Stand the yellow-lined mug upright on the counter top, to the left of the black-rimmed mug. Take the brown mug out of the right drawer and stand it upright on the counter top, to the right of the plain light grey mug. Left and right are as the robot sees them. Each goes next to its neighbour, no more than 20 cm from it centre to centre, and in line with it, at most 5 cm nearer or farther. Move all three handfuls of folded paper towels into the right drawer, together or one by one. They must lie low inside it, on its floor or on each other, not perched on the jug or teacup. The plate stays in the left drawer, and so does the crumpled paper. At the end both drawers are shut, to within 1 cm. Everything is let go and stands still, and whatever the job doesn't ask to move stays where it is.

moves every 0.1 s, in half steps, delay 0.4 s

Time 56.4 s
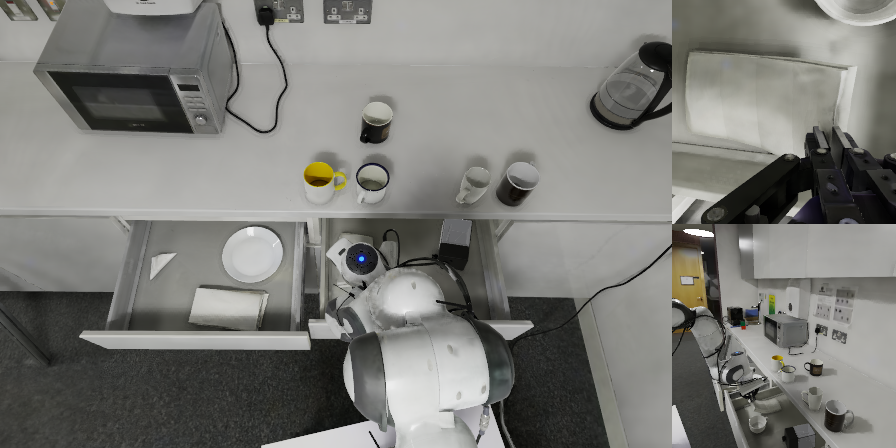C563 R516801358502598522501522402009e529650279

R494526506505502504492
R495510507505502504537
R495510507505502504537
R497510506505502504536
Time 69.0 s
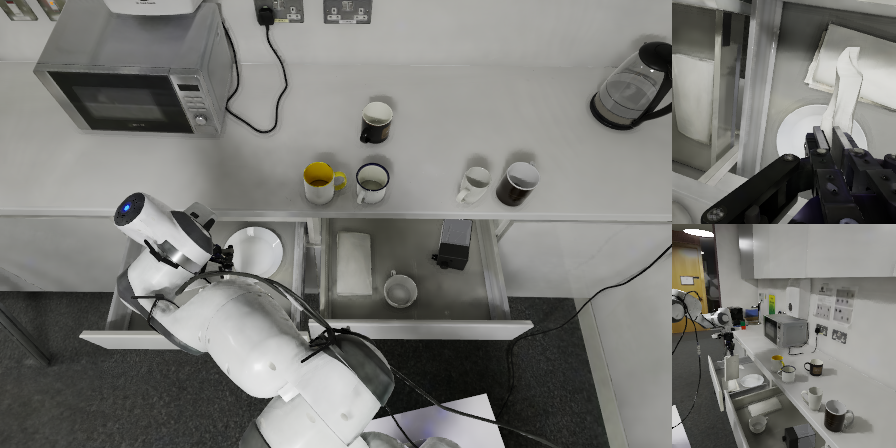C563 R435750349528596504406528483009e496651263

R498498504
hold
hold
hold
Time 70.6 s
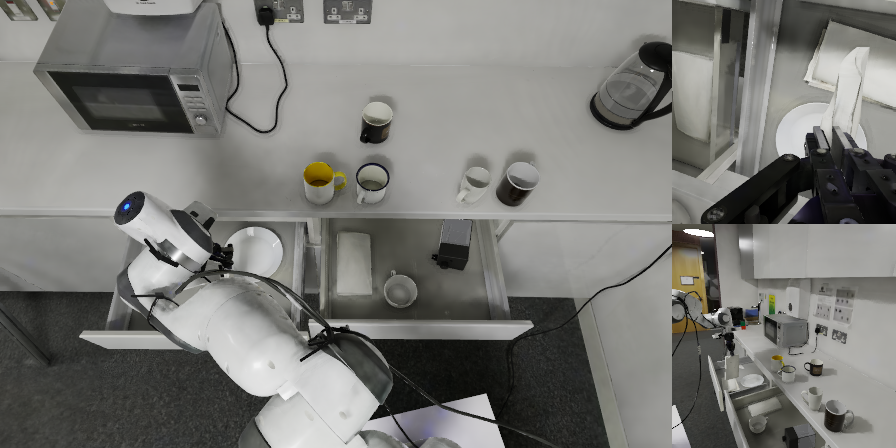C563 R435750351528596505406529480009e497651263

R640466531500426504491
R639468526500424504491
R639474526500424504491
R641480530500424504491
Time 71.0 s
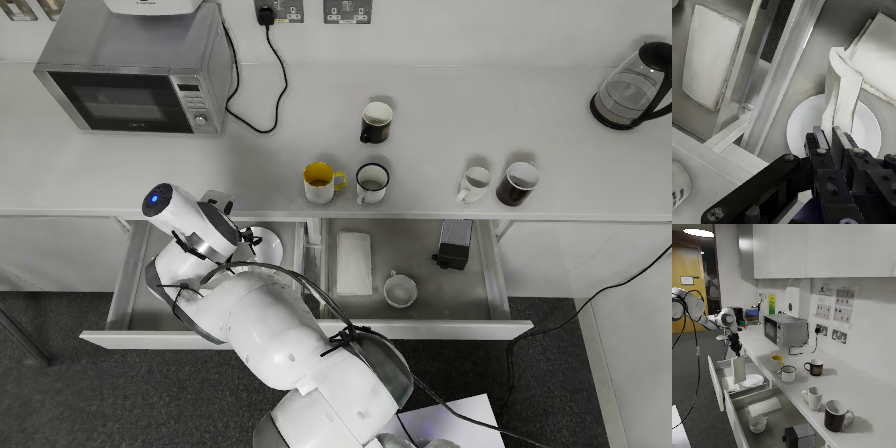C563 R450747361526596511416528454009e504647262

R640488531500428504491
R635494534500432504491
R627502533499438505492
R621506534499442505492
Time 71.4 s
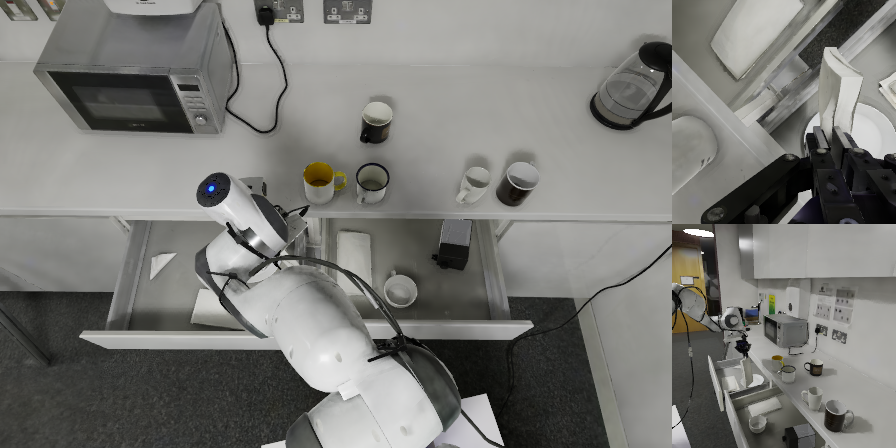C563 R471743369519596518438526426009e514641259

R619508538500444507492
R616510542501444506491
R613526532501446506492
R608544523501448506491
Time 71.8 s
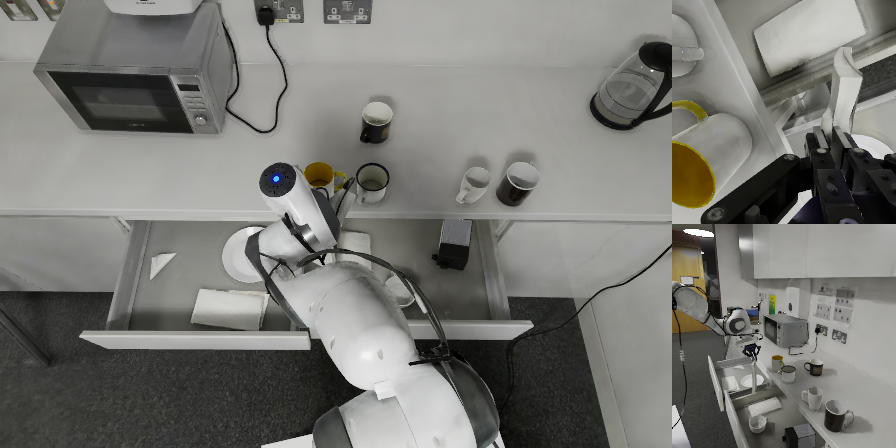C563 R492743377513597522464525410009e522639258

R575578489503462505491
R545604458503474505492
R513620430504486502492
R497624414504492502492
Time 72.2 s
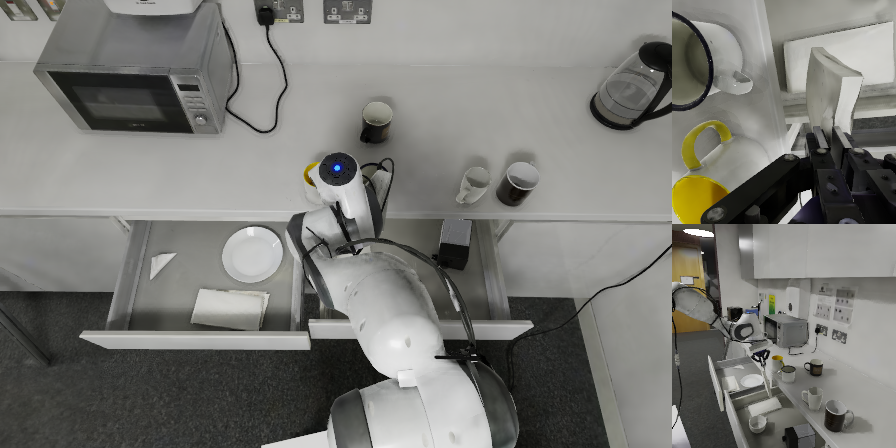C563 R511746383505597522490523403009e526639260

R492622410505496504492
R495620411505496504492
R497628414
R498632420
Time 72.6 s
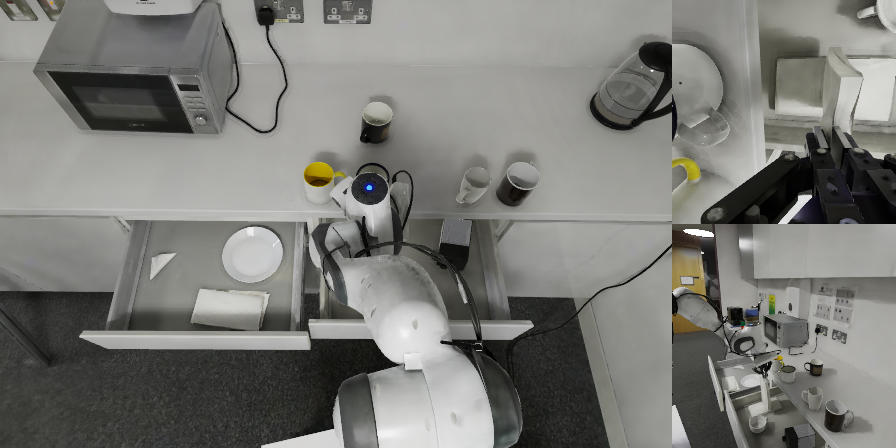C563 R518763377502597522499522403009e527640263

R501634433
R504636442
R505622456
R507608464
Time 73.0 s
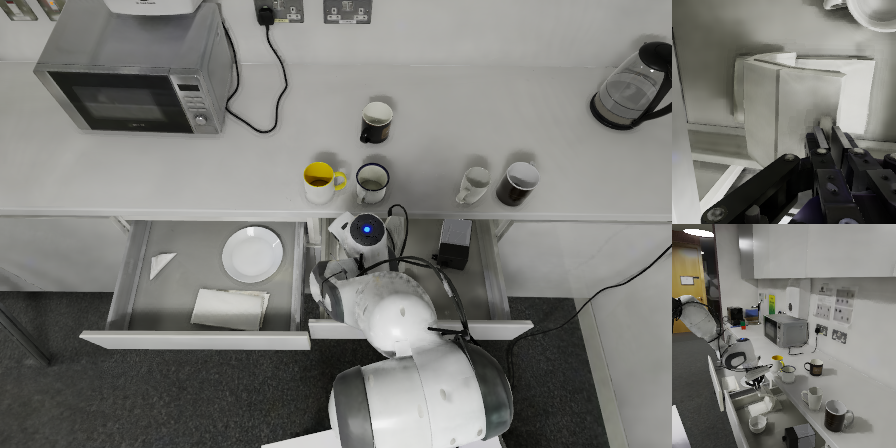C563 R517782365501597523500523403009e526643268

R508586477
R507572484
R507542492
R504520500
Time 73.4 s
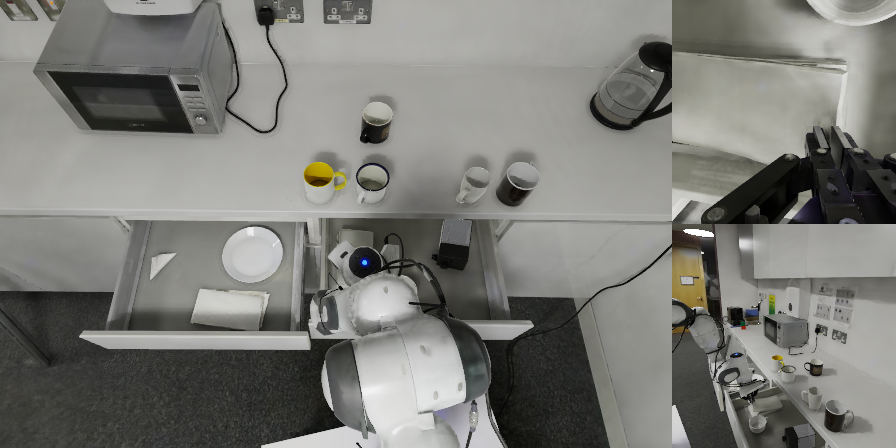C563 R516801357500597522500522403009e523650277

R504504502504502500537
R505502504503502501537
R504502502503500501536
R505502504503500501527
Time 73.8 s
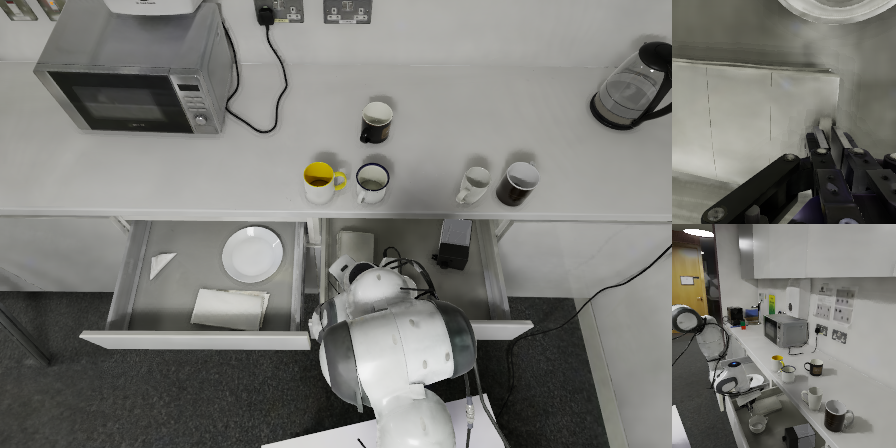C563 R516810355500597523500523403009e523655284

R506502503504500500518
R505502501502500499510
hold
hold
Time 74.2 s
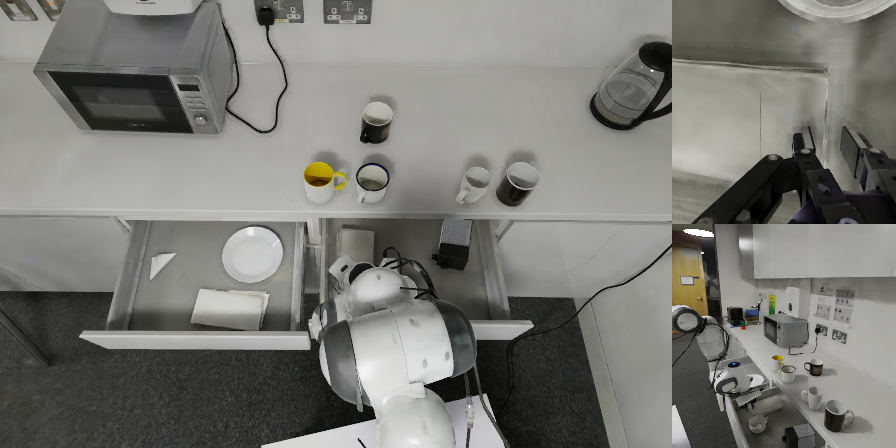C563 R516810355500597523500523403036e523656284

R500496500
R500496500
R499496498
R499496498
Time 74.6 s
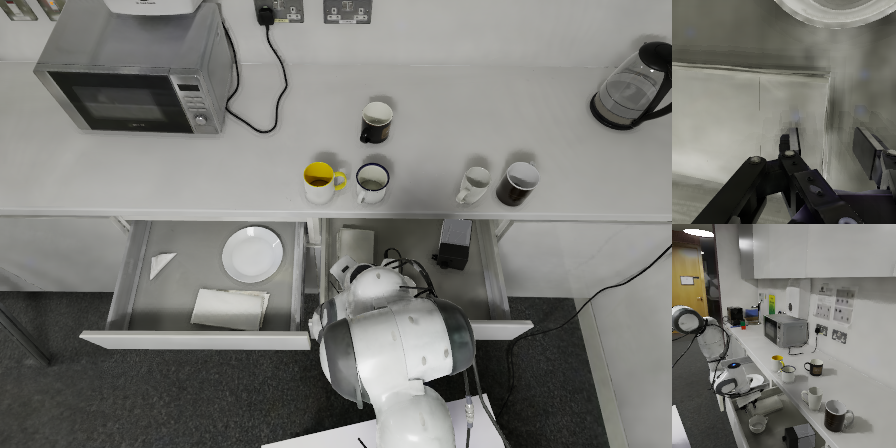C563 R517811355500597524500524403046e523656285

R499496498
R499496498
R499496498
R501496497
R501496497
R501496497
R501496497
R501498497
R502498496
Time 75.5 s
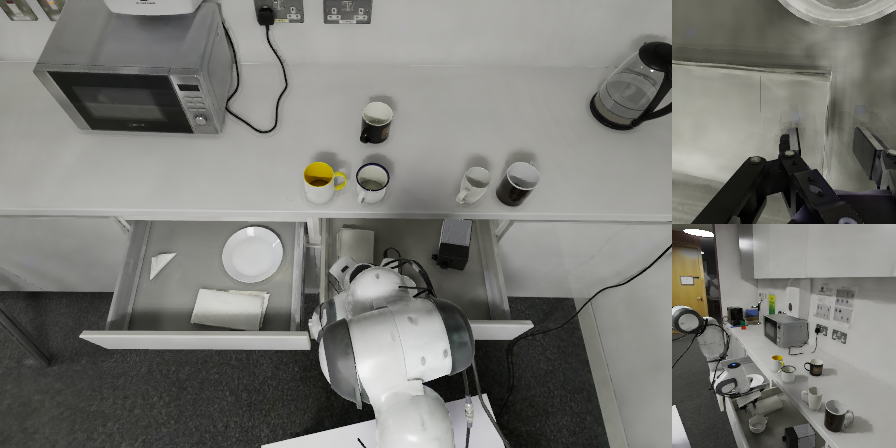C563 R517811355500597524500524403046e522656285

R501500495
R501500495
R501500495
R500500496
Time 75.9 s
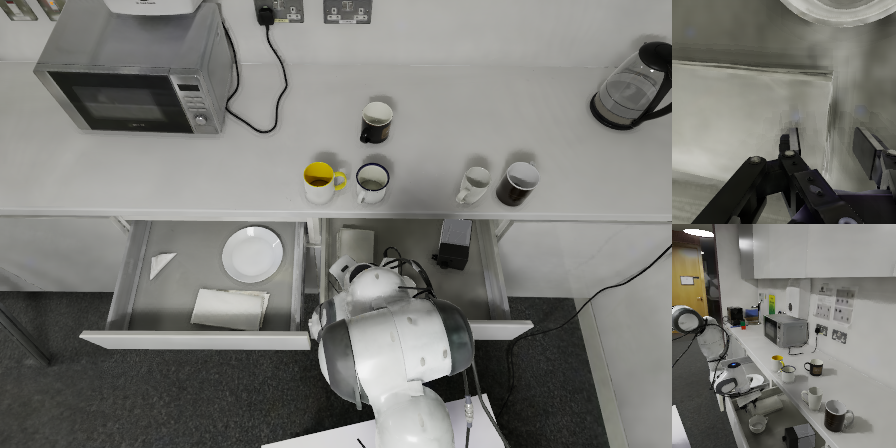C563 R517810356500597524500524403046e522656285

hold
hold
hold
hold
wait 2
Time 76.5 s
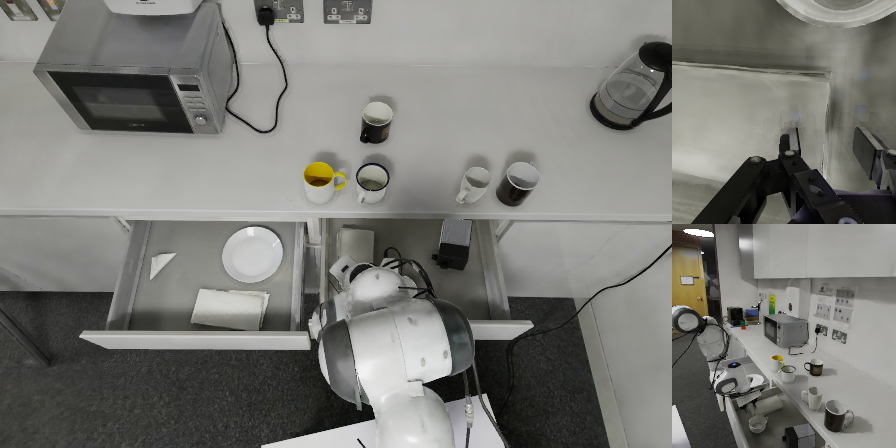C563 R517810355500597524500524403046e522655283

R495468503500506500500
R491438505500510500500
R482400505503516501500
R472372504503520501500
R447374496503532501500
R425386490501540502500
R396422484502548499500
R382452483502554499500
